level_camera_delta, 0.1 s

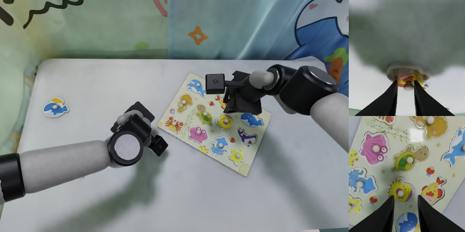R 175 511 240, -26 97 2, 4 -1 100, 28. L -103 590 208, -34 90 27, -61 1 -79, 20. Camera 607, 6 93 38, 100 -6 0

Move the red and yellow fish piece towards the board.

R500500500500500500501 L498498501500499500502
